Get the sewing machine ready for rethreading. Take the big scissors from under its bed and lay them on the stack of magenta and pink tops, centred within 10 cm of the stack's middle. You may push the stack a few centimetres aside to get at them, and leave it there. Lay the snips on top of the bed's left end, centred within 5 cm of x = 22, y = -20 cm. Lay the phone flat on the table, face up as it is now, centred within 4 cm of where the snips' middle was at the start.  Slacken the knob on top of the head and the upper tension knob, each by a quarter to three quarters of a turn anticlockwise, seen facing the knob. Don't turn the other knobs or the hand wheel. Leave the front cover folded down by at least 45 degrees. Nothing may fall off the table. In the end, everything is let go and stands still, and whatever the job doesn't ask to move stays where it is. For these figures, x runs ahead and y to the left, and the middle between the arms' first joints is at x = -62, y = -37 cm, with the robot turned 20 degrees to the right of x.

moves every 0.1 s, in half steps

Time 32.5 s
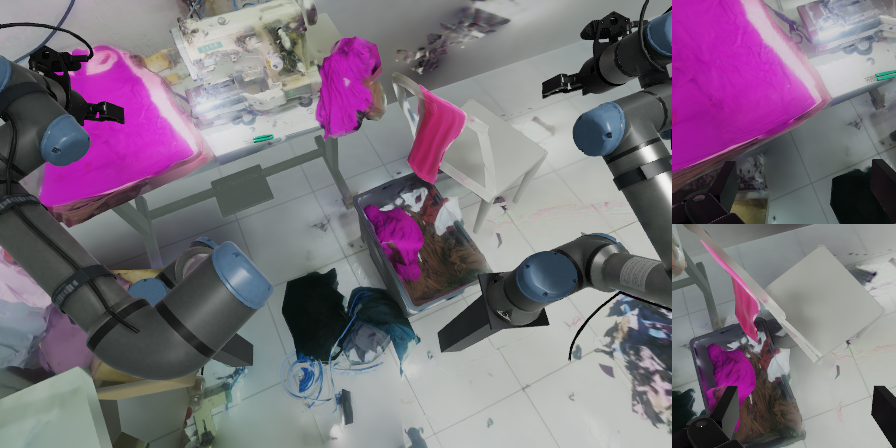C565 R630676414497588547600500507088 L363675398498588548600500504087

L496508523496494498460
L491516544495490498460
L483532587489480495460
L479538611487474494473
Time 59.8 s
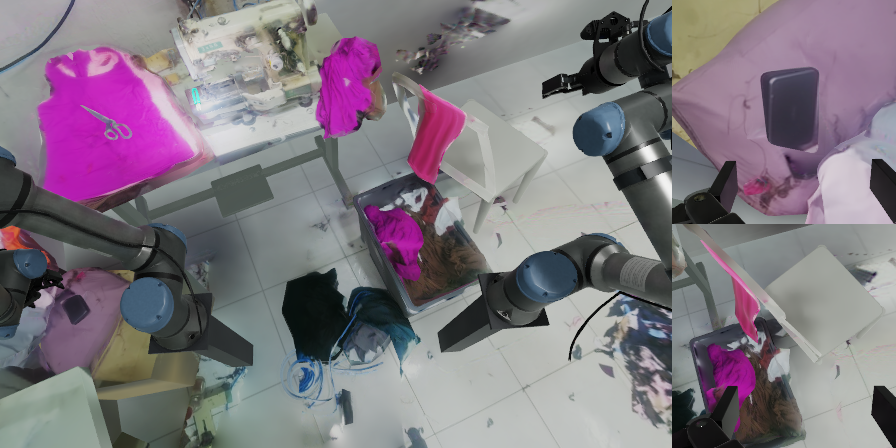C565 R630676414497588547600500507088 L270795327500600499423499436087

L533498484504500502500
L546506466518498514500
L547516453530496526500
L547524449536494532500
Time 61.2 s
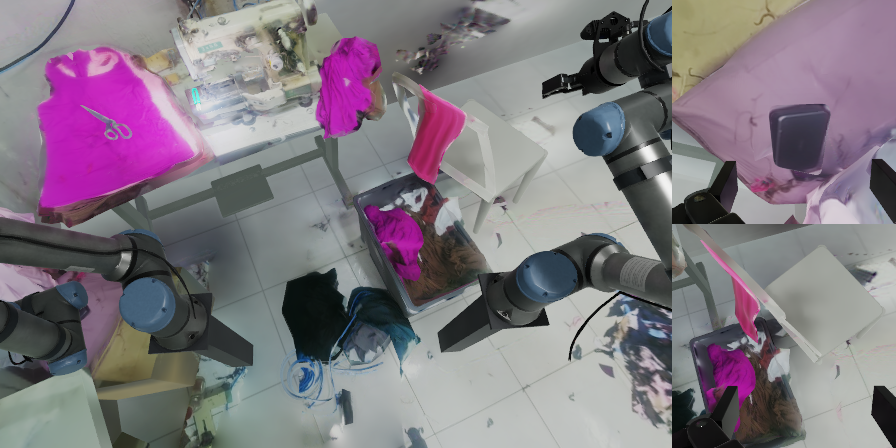C565 R630676414497588547600500507088 L283800315478594525426500433087

L490538508
L485558513
L481560513
L480564515
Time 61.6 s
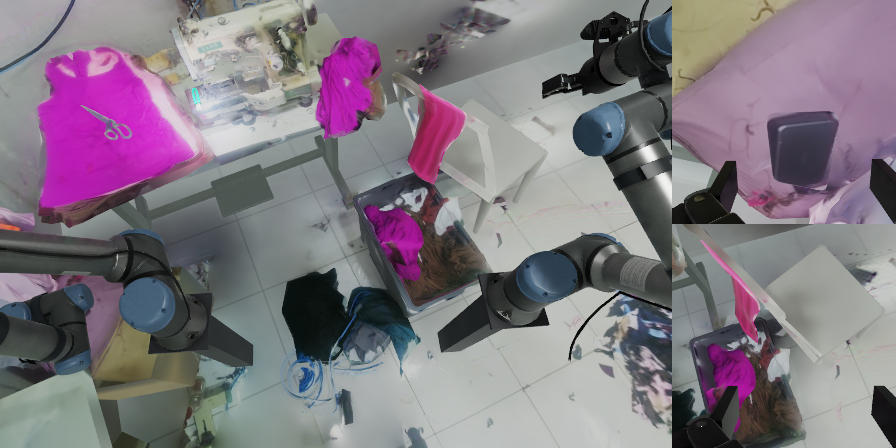C565 R630676414497588547600500507088 L281808317478594525426501433087

L480564515
L483560514
L485554513
L486544511
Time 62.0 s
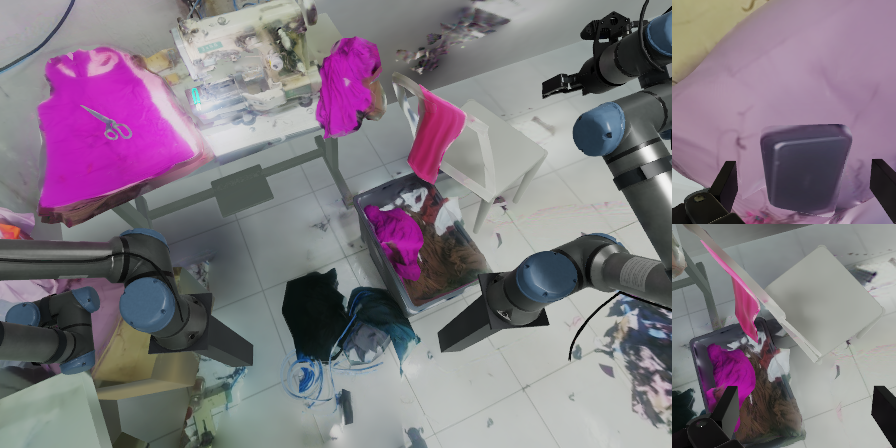C565 R630676414497588547600500507088 L278818320478594525426501433087

L489540510
L490528507
L493522506
L495512502
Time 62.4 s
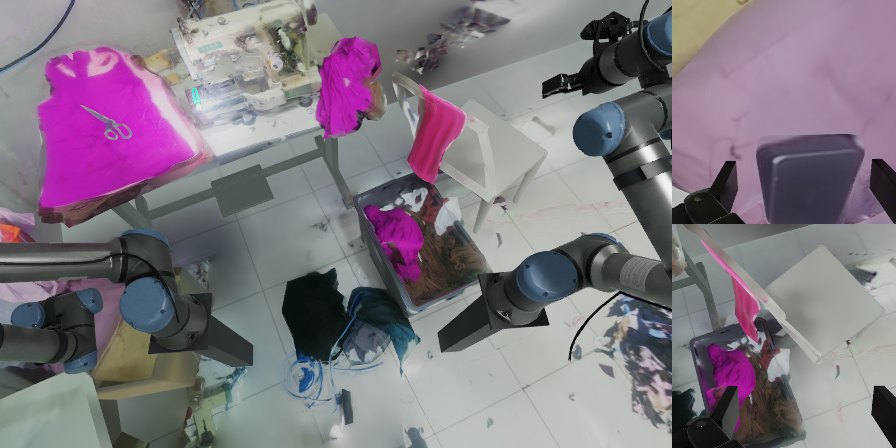C565 R630676414497588547600500507088 L277824322478594525426501433087

L497506501
hold
hold
hold
L498500499500500500460
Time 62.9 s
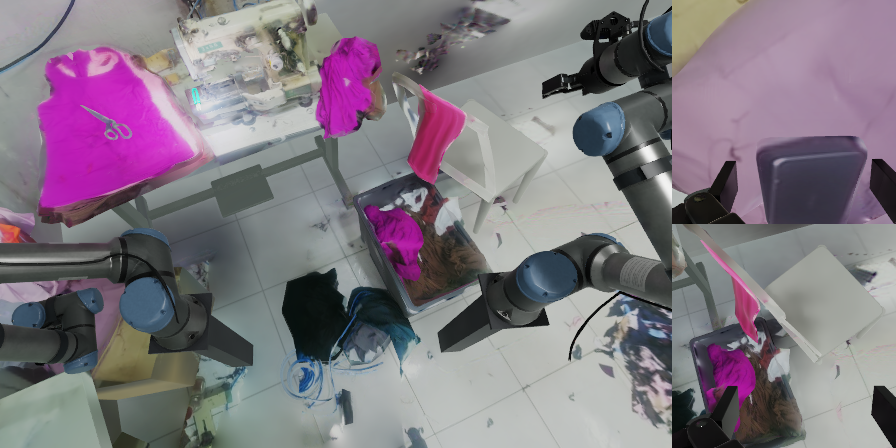C565 R630676414497588547600500507088 L277825322478594525426501433086

L498500499500500500460
L498500499500500500460
L498500499500500500460
L498500499500500500460
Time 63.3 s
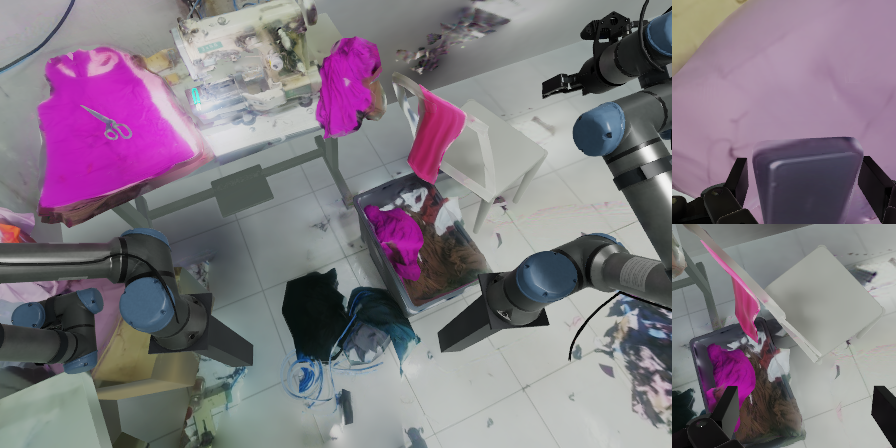C565 R630676414497588547600500507088 L277825322478594525426501433075

L500500500500500500460
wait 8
L508484501
L518466504
L531436518
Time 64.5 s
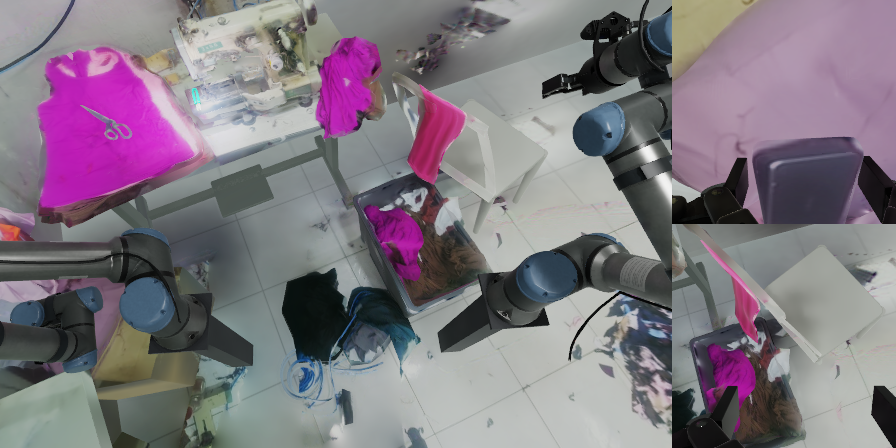C565 R630676414497588547600500507088 L278822322478594525426500433075

L535420533
L547402552500504500490
L556396560500510500490
L576392576500526500490
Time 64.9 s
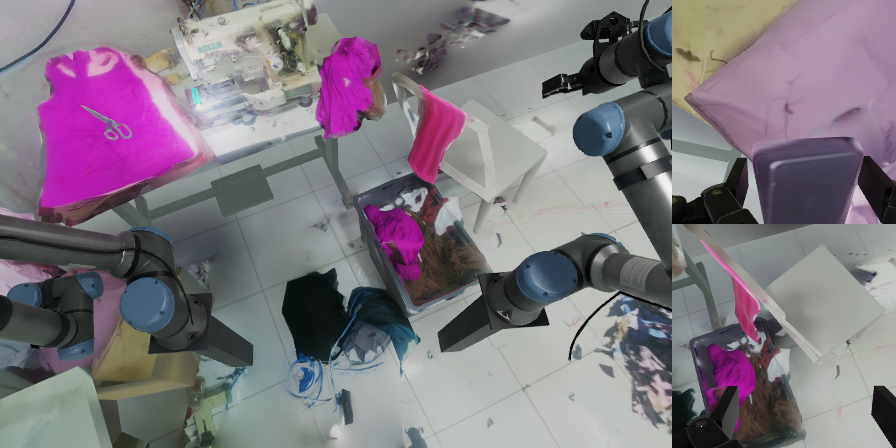C565 R630676414497588547600500507088 L287804331479594526423501436075

L587394585502538501490
L598396594502550501490
L600398595502552501490
L602398596500556500490
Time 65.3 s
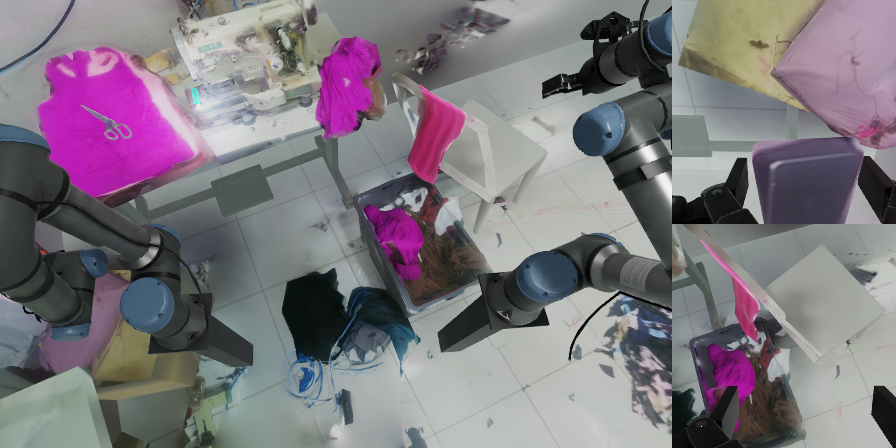C565 R630676414497588547600500507088 L304785348487594532408501461075

L602398596500554500490
L602398596500554500490
L597396596501554503490
L597398596501554503490
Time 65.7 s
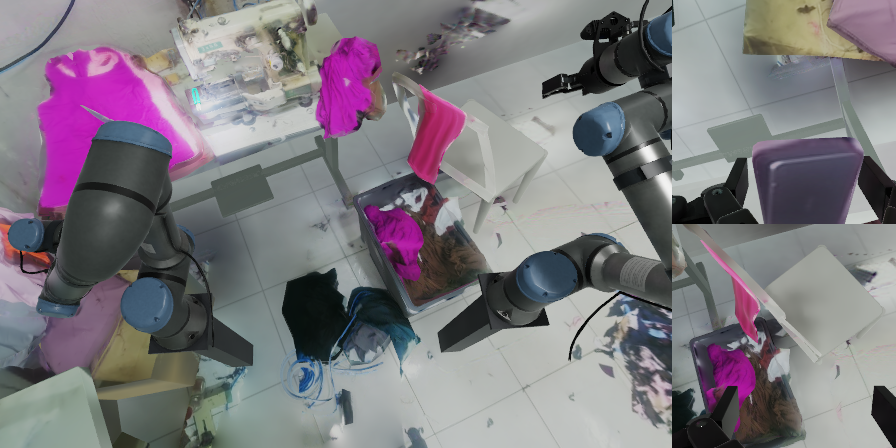C565 R630676414497588547600500507088 L321770363498594534401501490075

L599398597501554503490
L604406601500554500490
L606414605500554500490
L610428611500552500490
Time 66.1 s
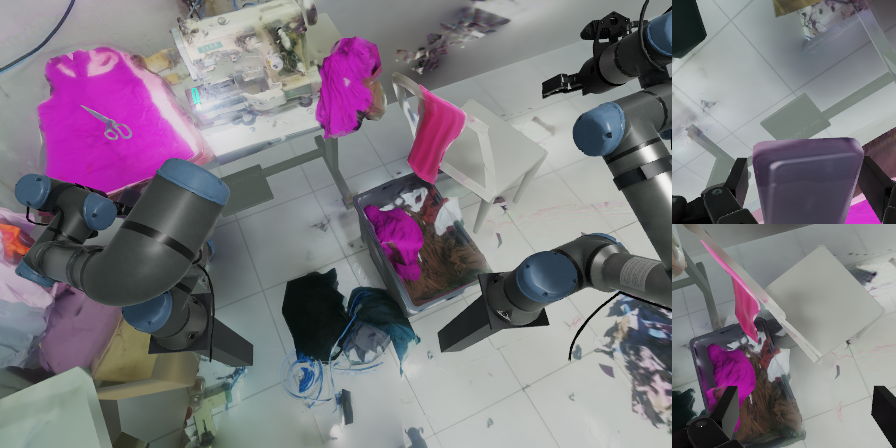C565 R630676414497588547600500507088 L342751383510594533404500528075

L612438612502550501490
L617454616502550501490
L618464619502548501490
L620480624502546501490
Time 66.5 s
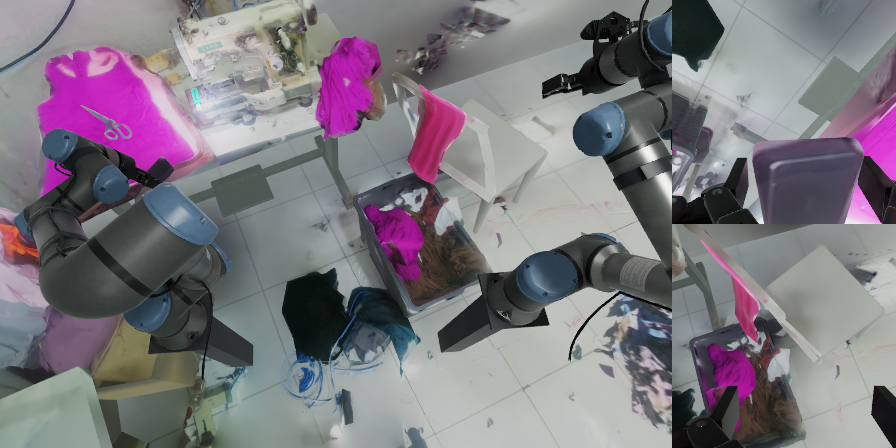C565 R630676414497588547600500507088 L363743404519594529417499556075

L618490623502544501490
L620502624504542502490
L617506625504540502490
L619510626504540502490
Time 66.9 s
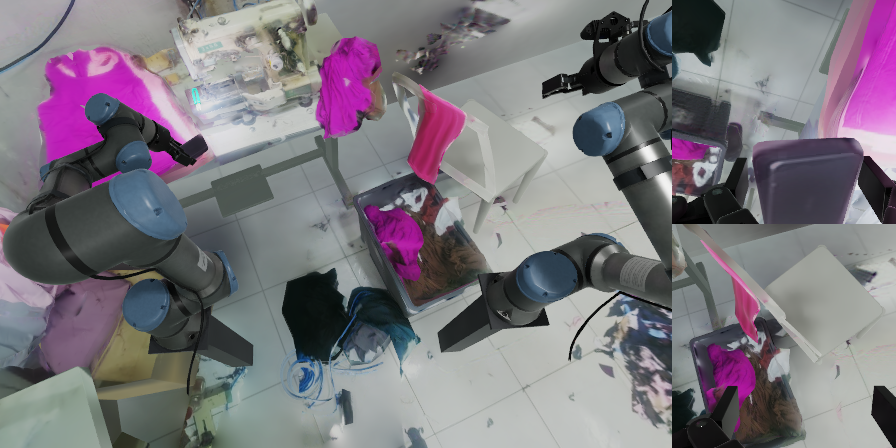C565 R630676414497588547600500507088 L385743426525593525434498575075

L617510625501540503490
L620510624501540503490
L617510625501540503490
L607528614502536501490
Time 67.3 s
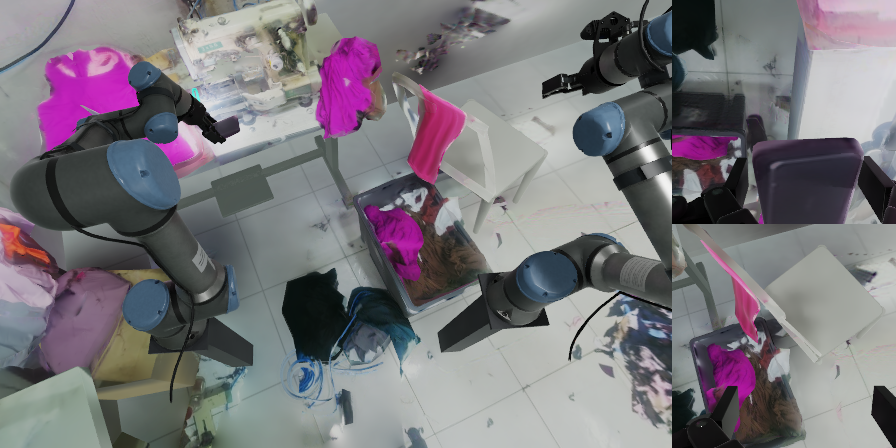C565 R630676414497588547600500507088 L406745448530594519455496589075

L594544603502532501490
L560576571502520501490
L535594553502512501490
L512604527
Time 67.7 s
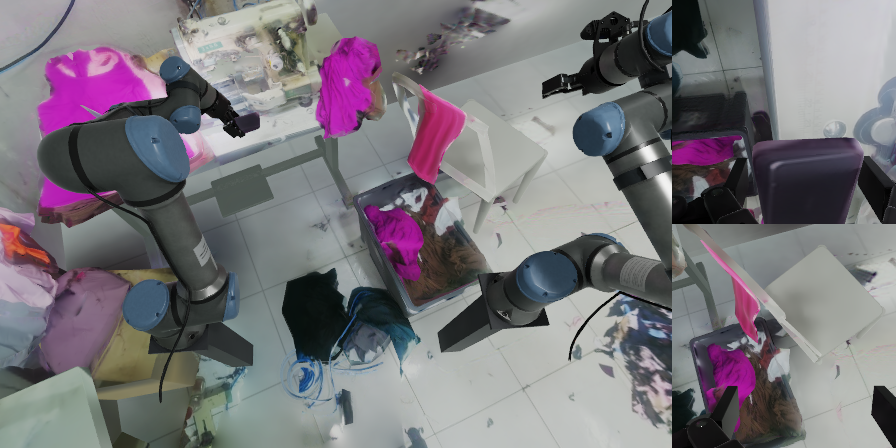C565 R630676414497588547600500507088 L416758461531593517466494594075

L507600519
L502574510
L502556505
L502534501
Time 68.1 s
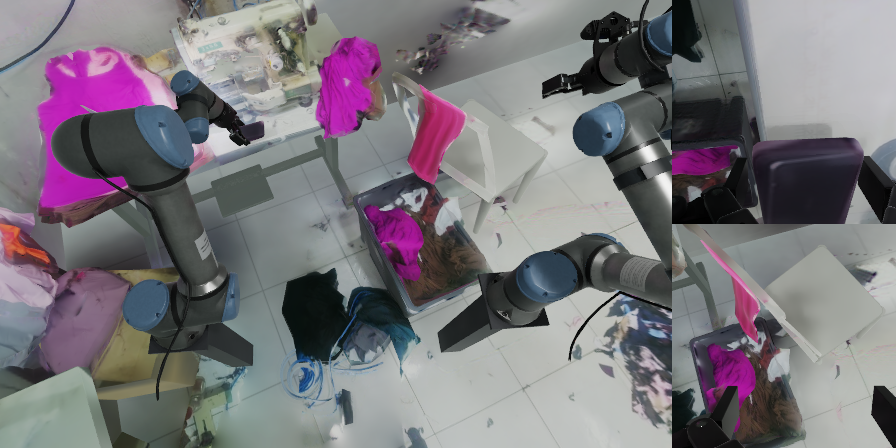C565 R630676414497588547600500507088 L417770463531593517467494594075

L501528498
L501516498
L501508498
hold
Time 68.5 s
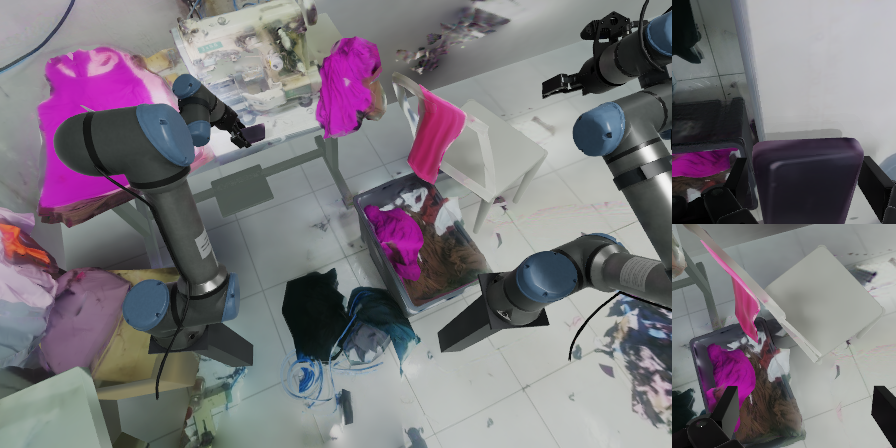C565 R630676414497588547600500507088 L417773463531594517467494594075

hold
L500500500498500499514
L500498500498500499508
L500496500500500500508
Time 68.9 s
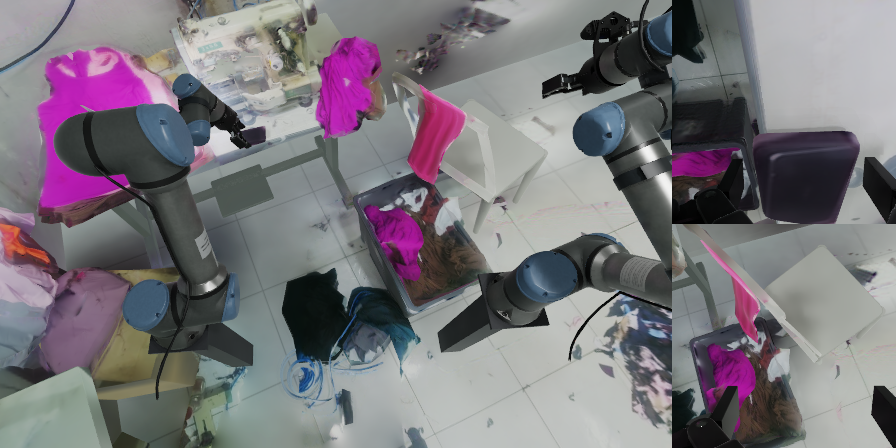C565 R630676414497588547600500507088 L417773462532594516467495594080

L499494502
L499494502
hold
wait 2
L501478498
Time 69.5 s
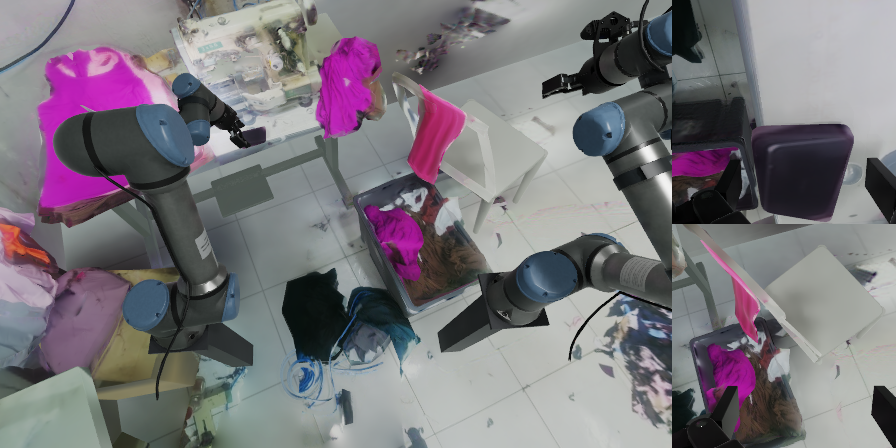C565 R630676414497588547600500507088 L417772463531594516467495594082

L501456498
L499420497499498502500
L497402501498496504500
L491372500497490512500
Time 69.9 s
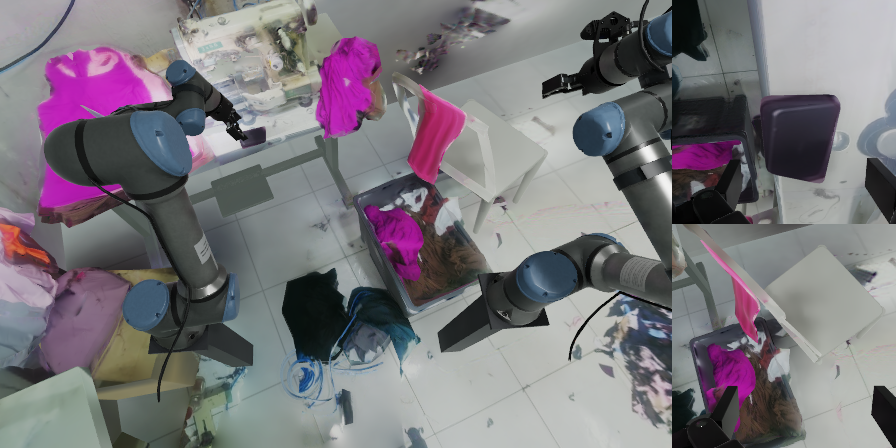C565 R630676414497588547600500507088 L417759462530594515465496594082

L487358501494484517500
L481340498494480524500
L481340498494478524500
L478336499494478524500
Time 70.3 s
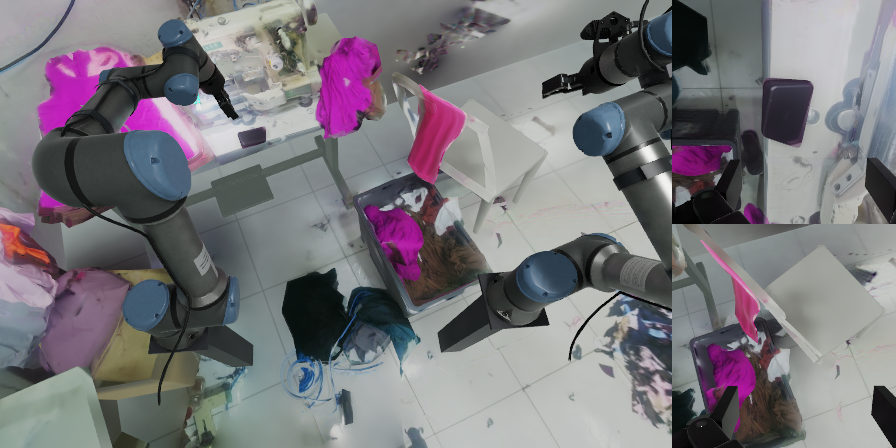C565 R630676414497588547600500507088 L413732461515598514455494589082

L478336501494478524500
L470338513495478520500
L465342524499478517500
L455350548506480511500
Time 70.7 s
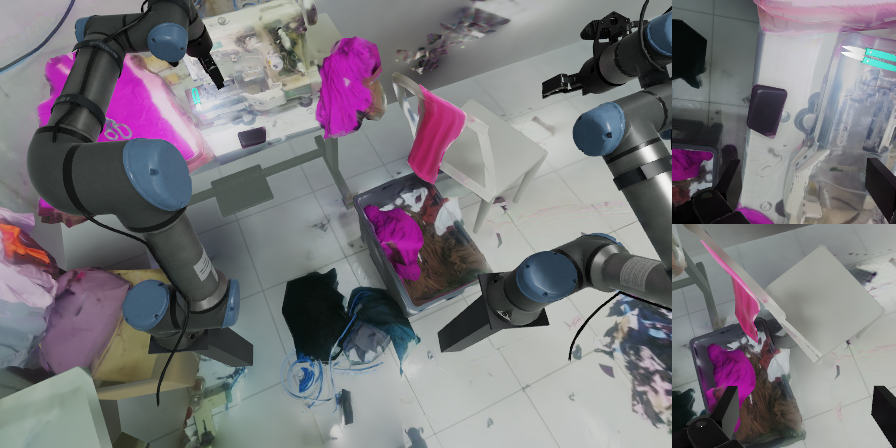C565 R630676414497588547600500507088 L409706463502599512445491583082

L447360560510480507500
L439372578514482504500
L434380584515480500500
L435420602511486500500
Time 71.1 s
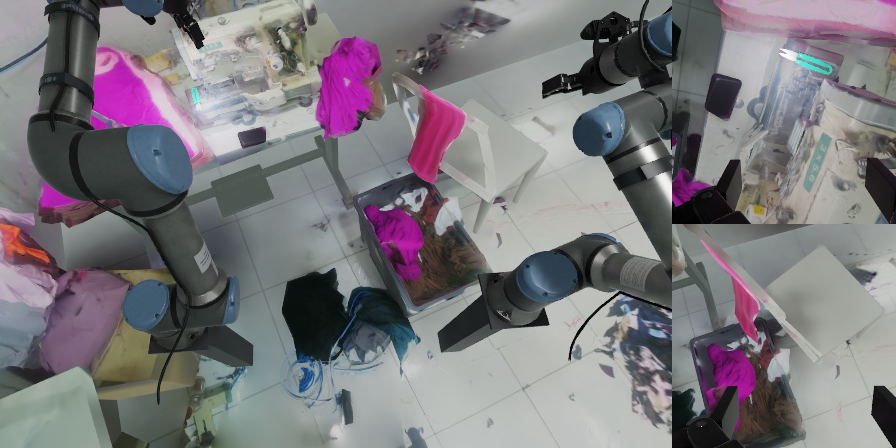C565 R630676414497588547600500507088 L397680477497598521435482574082

L438452610505490498500
L453494606
L462510590496498498500
L478520558
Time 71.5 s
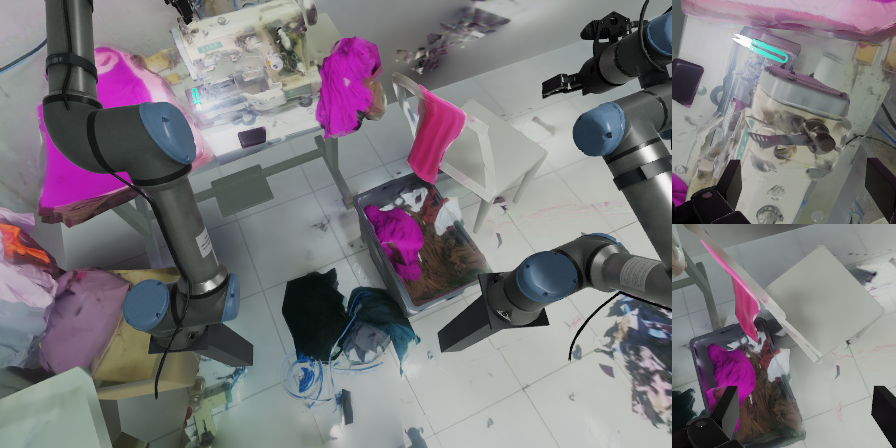C565 R630676414497588547600500507088 L389677494497598521433482572082

L485512537
L494506513
L497502507
hold
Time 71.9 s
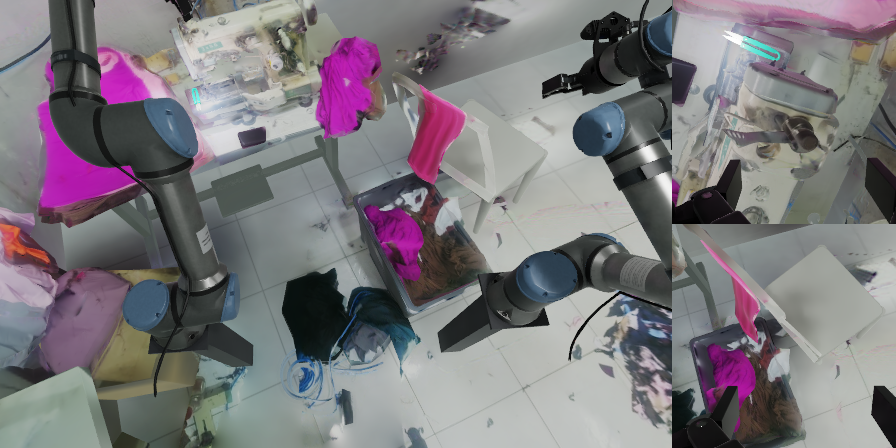C565 R630676414497588547600500507088 L388678497497598520433483572082

hold
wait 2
L496512505496500500460
L494524508492500499460
L494536508487500499460
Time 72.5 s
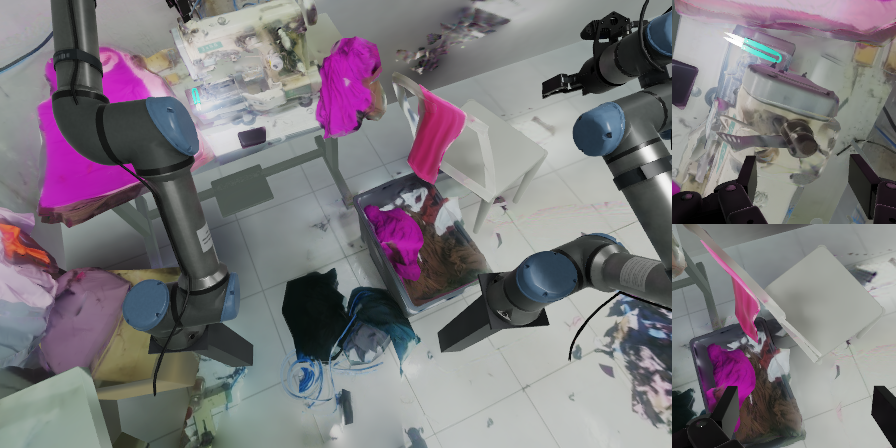C565 R630676414497588547600500507088 L387681498497598517433485572056

L497542507486500498472
L499536506488500497488
L500526504492500499500
L499512502
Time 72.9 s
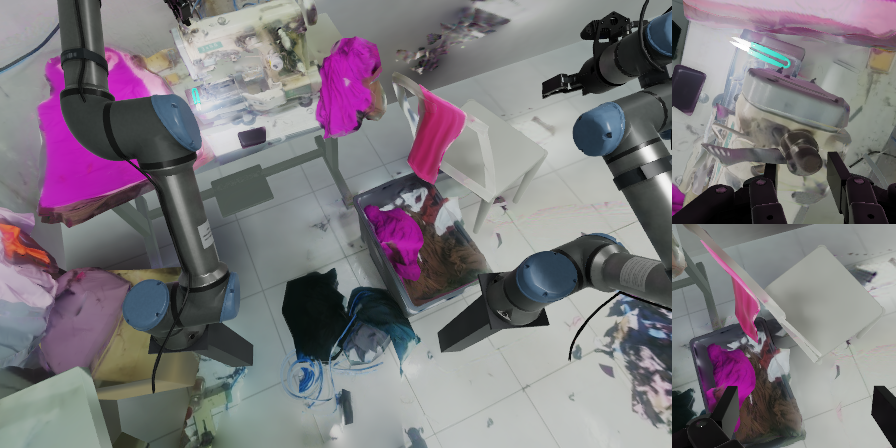C565 R630676414497588547600500507088 L387687499498599511432491573036

L500504500
hold
hold
L500500500500500500464
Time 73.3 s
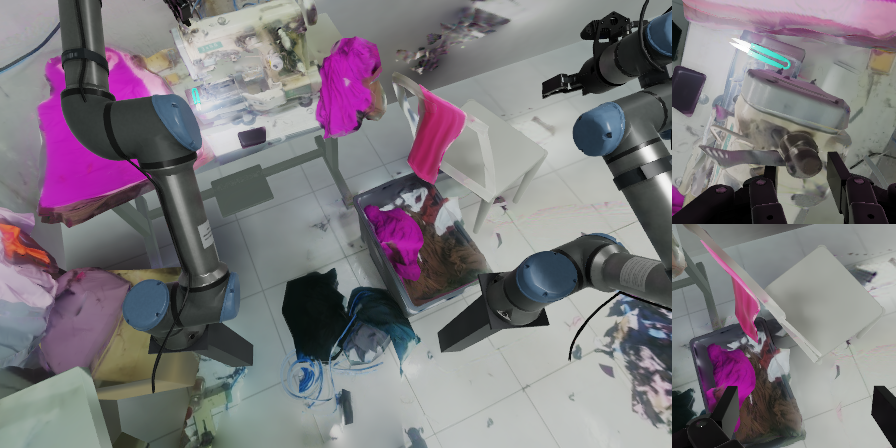C565 R630676414497588547600500507088 L387687499498599510432491573035

L500500500500500500464
L500500500500500500466
L500500500500500500475
L500500500500500500475
L500500500500500500475
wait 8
L499500502499484497490
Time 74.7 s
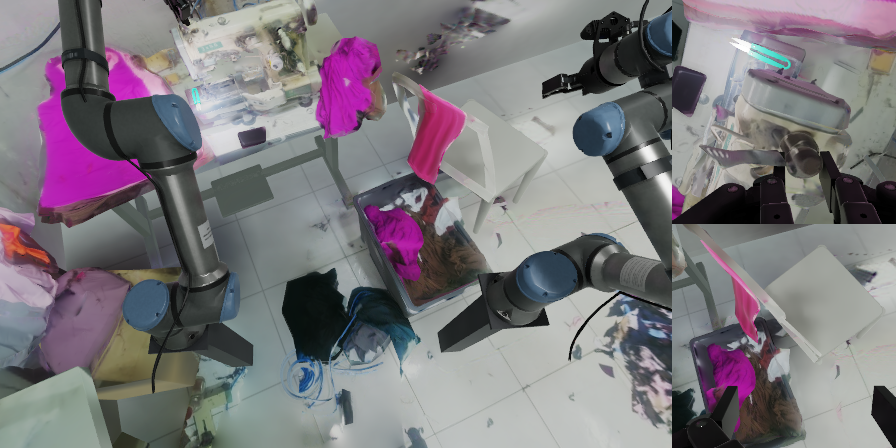C565 R630676414497588547600500507088 L387687499498599510432491573025

L497500501500466496490
L497500501500450496490
L497500501502448495490
L497500501501446494490
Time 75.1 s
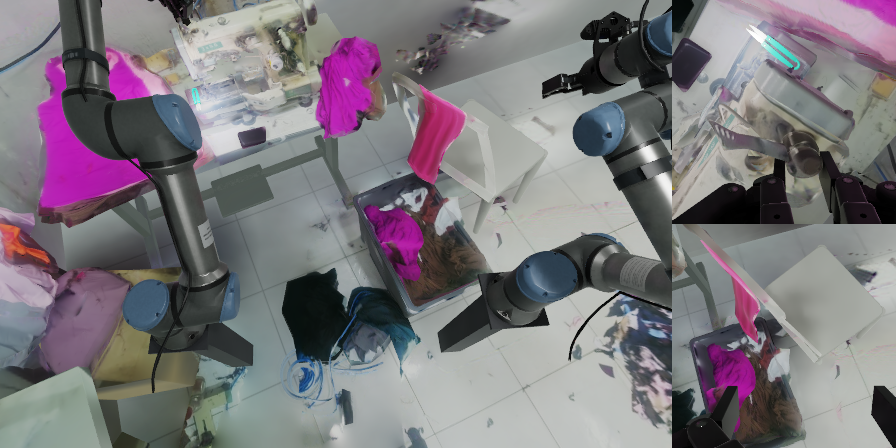C565 R630676414497588547600500507088 L386687499498599510414493550025

L497500501501446494490
L497500501501448494490
L497500501500448496490
L498500499500462496490
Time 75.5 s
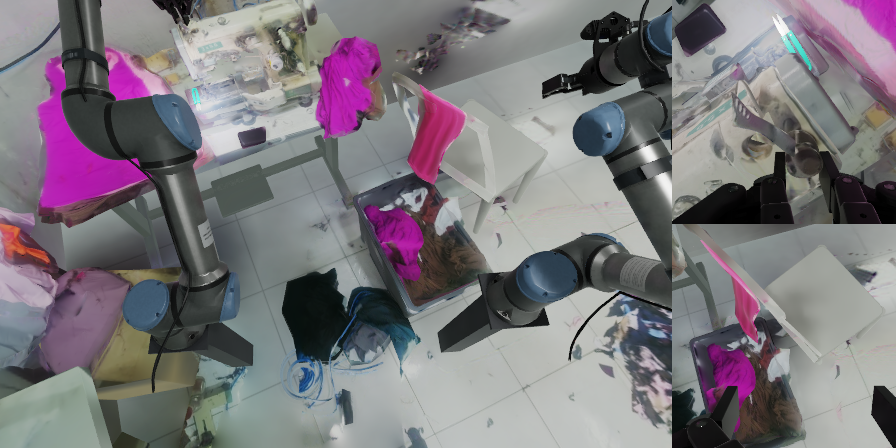C565 R630676414497588547600500507088 L386687500498600510402496520025

L498500499499474497490
L500500500501490498490
hold
hold
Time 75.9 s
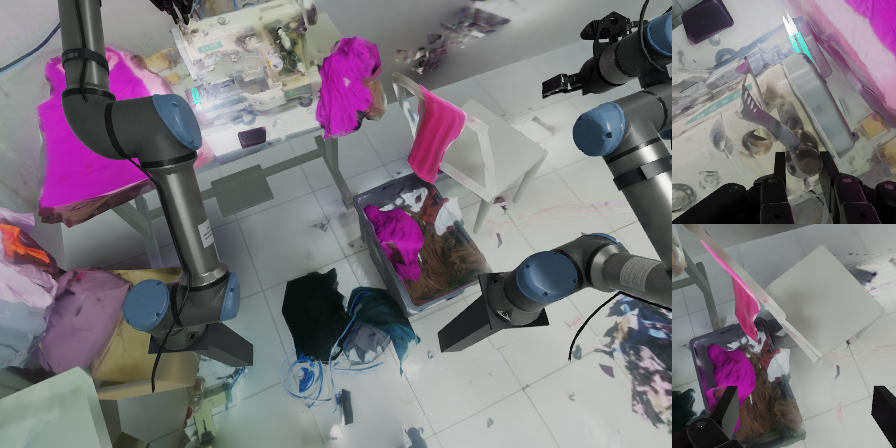C565 R630676414497588547600500507088 L386687500498600510401497512024

hold
L500500500501480498490
L498500499502462496490
L498500499501444494490
L498500499501440494490
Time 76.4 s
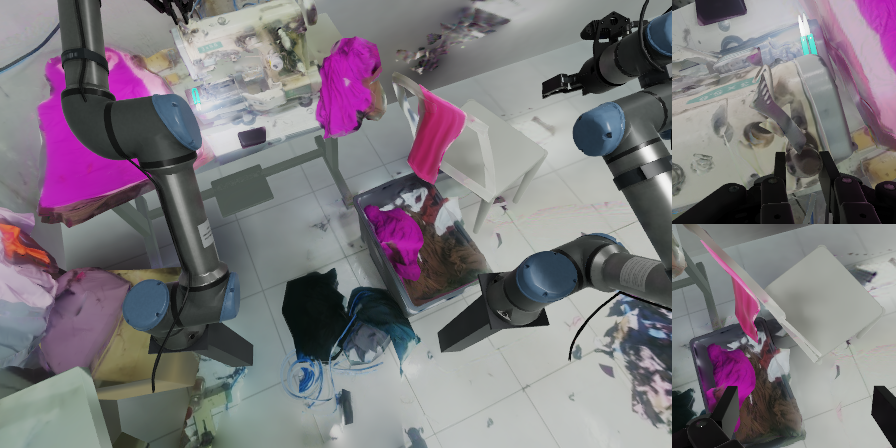C565 R630676414497588547600500507088 L385687500498599510401499489024

L498500499501436494490
L496500498501438494490
L498500499501438492490
L498500499501438492490
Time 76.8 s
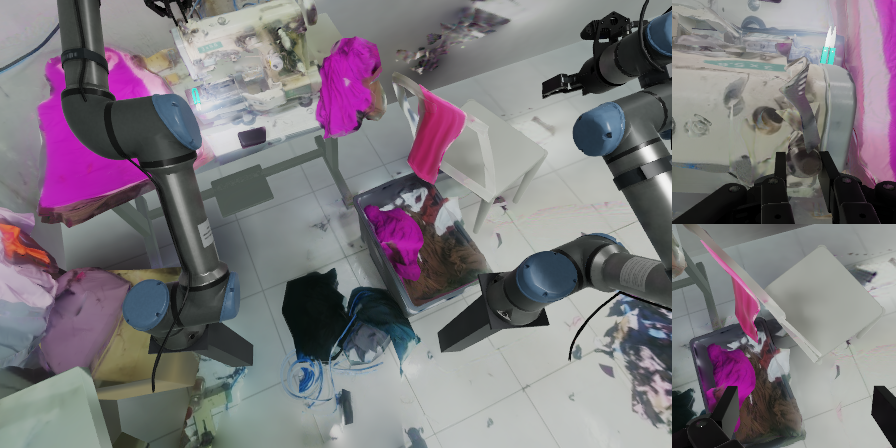C565 R630676414497588547600500507088 L385687499498600510413503451024

L499500497501436492490
L499500497501438494490
L499500497501438494490
L499500497501438494490
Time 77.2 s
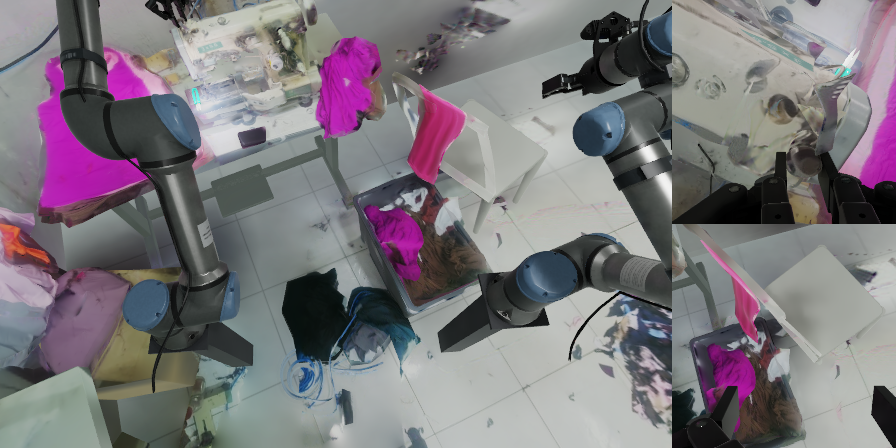C565 R630676414497588547600500507088 L384687499498600510439506421023

L499500497501438494490
L499500497502438495490
L501500498502452495490
L501500498502466496490
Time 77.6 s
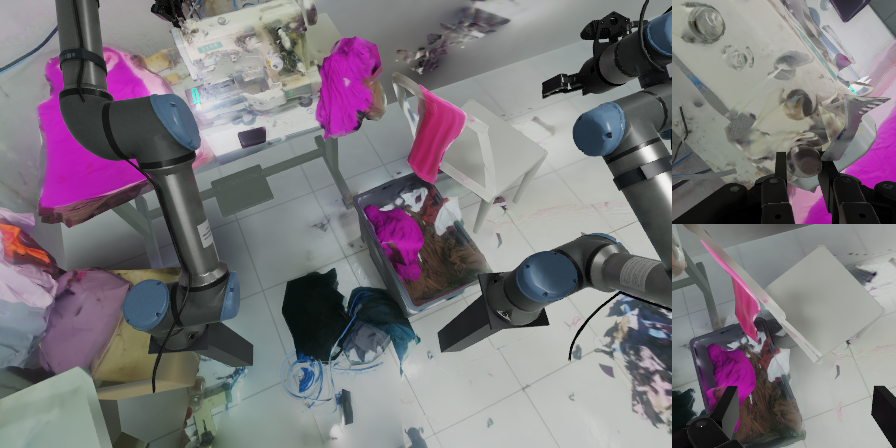C565 R630676414497588547600500507088 L384687498498599510469509405023

L502500501501486498490
L502500501501494498490
hold
hold
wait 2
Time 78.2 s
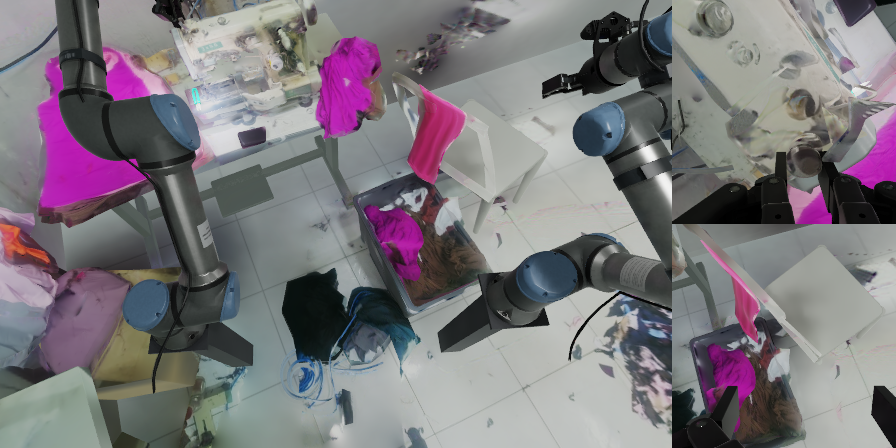C565 R630676414497588547600500507088 L384687498498600510474509404023

L502500501500500500514
L502498501500500500513
L502498501500500500513
L500498500500500500505
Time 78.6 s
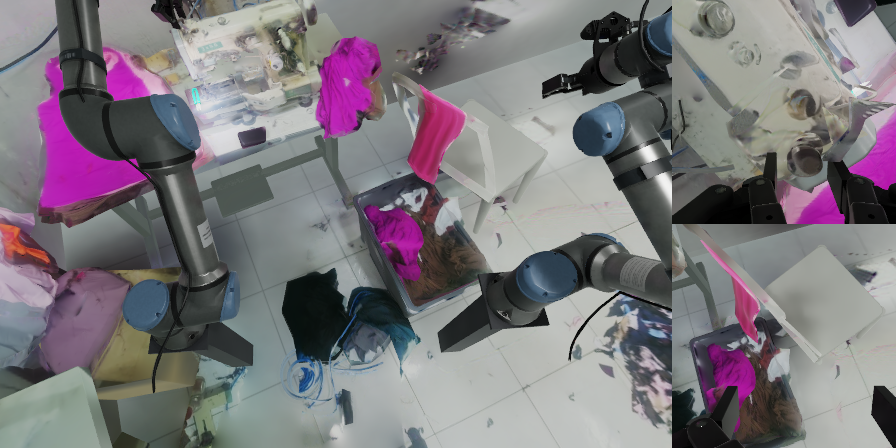C565 R630676414497588547600500507088 L384687498498599510474509404036

hold
hold
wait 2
R480504506502502505467 L501476494508500501500
R459508514504506511467 L501454487514500502500
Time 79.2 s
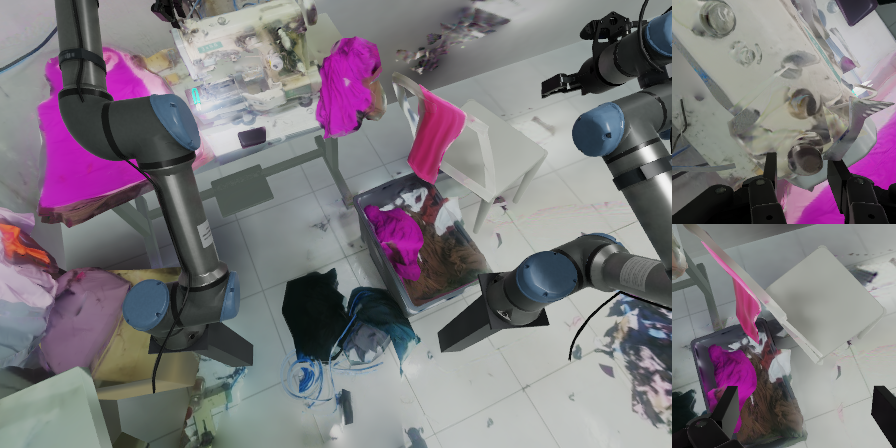C565 R628676414496588547600501507080 L384685498498599512474511404036

R418516527508512521467 L498434451521500503500
R397522535509516528482 L494432421523500504500
R367528543512518536500 L488440385519500502500
R353530548513520539500 L488448376516500503500
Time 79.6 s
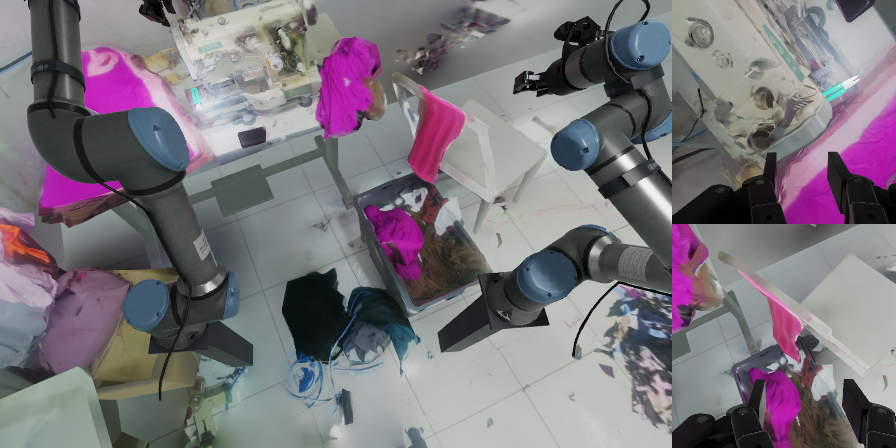C565 R609680421485583554598519498054 L383674484496597524473522406036

R341532552514522541500 L488460385510500502500
R343532552512522541500 L490466399510500502500
R346534551512522541500 L492476435506500501500
R346534551512520541500 L495486458
